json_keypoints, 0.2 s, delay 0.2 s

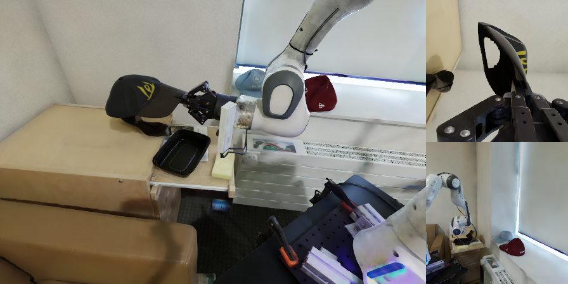R 571 177 217, 77 64 -1, 2 -1 100, 1. Camera 81 410 506, 62 -46 -64, -55 -83 7
{"arm": {"points": [478.6, 100.4, 218.3, 570.8, 177.0, 207.0, 571.2, 176.8, 227.9]}}

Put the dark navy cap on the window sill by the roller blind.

{"arm": {"points": [423.3, 34.0, 242.4, 518.5, 106.8, 230.8, 519.2, 106.3, 251.2]}}
